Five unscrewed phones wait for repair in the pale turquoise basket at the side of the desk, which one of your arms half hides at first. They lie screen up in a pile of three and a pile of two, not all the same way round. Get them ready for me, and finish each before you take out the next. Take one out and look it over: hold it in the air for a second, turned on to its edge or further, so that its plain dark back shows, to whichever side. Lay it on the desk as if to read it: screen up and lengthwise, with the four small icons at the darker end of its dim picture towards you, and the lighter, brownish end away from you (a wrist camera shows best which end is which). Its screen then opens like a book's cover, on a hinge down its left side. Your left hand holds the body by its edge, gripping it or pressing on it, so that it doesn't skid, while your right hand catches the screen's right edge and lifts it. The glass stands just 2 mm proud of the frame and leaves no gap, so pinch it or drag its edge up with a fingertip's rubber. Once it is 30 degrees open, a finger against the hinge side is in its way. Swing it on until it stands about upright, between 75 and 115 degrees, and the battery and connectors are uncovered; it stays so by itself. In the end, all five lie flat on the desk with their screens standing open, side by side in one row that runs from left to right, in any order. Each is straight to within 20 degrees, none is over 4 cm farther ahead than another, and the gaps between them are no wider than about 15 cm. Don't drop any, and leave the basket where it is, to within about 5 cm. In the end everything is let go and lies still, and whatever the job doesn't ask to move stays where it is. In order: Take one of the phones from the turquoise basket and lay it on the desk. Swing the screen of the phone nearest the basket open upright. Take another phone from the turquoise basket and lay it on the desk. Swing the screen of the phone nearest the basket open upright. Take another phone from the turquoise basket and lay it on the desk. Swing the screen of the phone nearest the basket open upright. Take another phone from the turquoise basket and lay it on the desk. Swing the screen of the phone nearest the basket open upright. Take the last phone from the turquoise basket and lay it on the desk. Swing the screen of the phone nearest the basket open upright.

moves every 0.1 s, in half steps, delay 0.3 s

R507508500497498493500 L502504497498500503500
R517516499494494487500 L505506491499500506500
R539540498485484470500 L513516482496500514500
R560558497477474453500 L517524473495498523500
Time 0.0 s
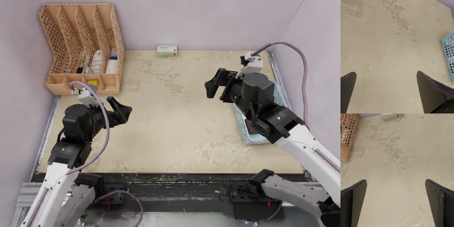C562 R541643355477533592594531513089 L453665341533536587586450489088

R587584492468456434500 L519538465493496535500
R600600486459438421500 L515546460491494541500
R609602480455416416500 L507550458491490549500
R609600475454398418500 L501550461492486551500
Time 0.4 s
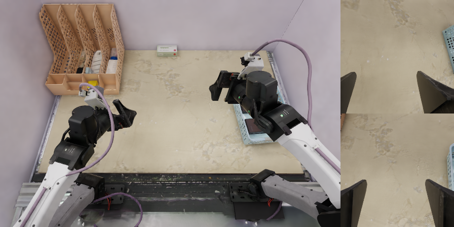C562 R550651356478546586597517516089 L459668337535542584588455486088

R607598471456382426500 L497546463492484551500
R606600469455370435500 L498546466492482551500
R607588467457362448500 L495532474495482544500
R613576468459354459500 L495522478498484538500
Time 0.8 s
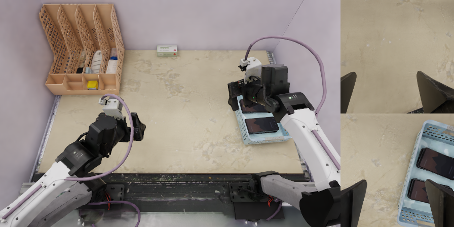C562 R568666355478572566591491540089 L465675329531552580594472482088

R610552469464356471500 L488508488502484527500
R609536468464358483500 L486500496505484519500
R588520467469376493500 L484490504508484510500
R566510465471394501500 L484484507509486505500
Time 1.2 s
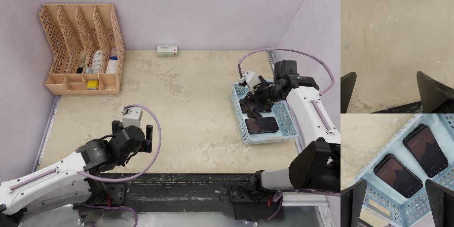C562 R589682353473592529551487585089 L469685321517564575598496482088

R534518464481422505500 L485482509507488504500
R509526463485448505500 L489482510506492501500
R496538467491470504500 L491482511506492501500
R493552473491482504500 L492484509506494501500
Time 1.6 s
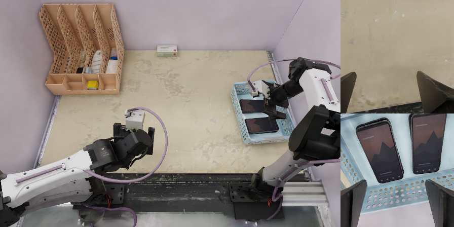C562 R603687353469595504505497600089 L468686321511565576599499486088

R495554478491490504500 L493486507506494501500
R498544487495494501500 L494490506
R501526494496496500500 L495496504
R501516491
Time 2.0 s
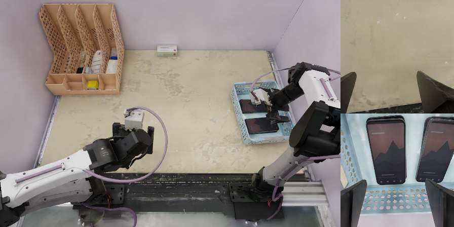C562 R602693350467594498494500600089 L467684322510563577599500488088

R499508490495496501500
R498506487495496501500
R498506485492496502500
R496506484492498502500
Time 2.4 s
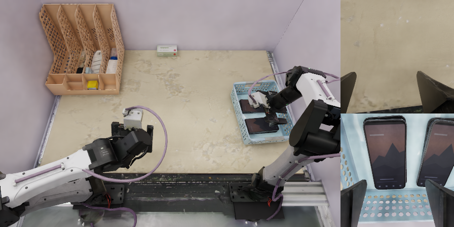C562 R602695351468595499493498600089 L467683322508562578599501489088

R496506484492498502500
R496504484492498502500
R495502485493498503500
R496502488
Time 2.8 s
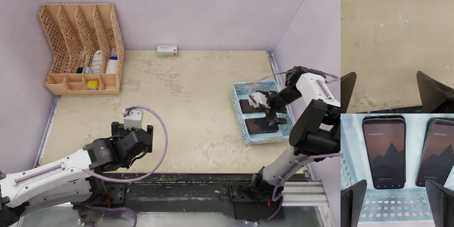C562 R602696351468595499492499600089 L467683322508562578599501489088

R497500493
hold
hold
hold
